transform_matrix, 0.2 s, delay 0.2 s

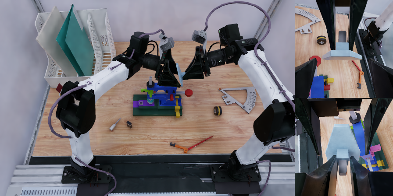R 303 -96 285, 3 92 -38, 92 -18 -35, 18. L 302 -69 270, -23 -97 -13, -92 17 35, 82. Camera -200 51 920, 53 0 -85, -1 -100 -1
right matrix: 0.395 0.918 0.034 0.303 0.336 -0.179 0.925 -0.096 0.855 -0.354 -0.379 0.285; gripper: 0.018
left matrix: 0.319 -0.920 -0.225 0.302 -0.197 0.168 -0.966 -0.069 0.927 0.353 -0.128 0.270; gripper: 0.082

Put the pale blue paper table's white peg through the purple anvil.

right matrix: 0.397 0.917 0.036 0.303 0.342 -0.184 0.921 -0.097 0.852 -0.353 -0.387 0.283; gripper: 0.000
left matrix: 0.328 -0.918 -0.225 0.301 -0.196 0.166 -0.966 -0.075 0.924 0.361 -0.126 0.266; gripper: 0.081
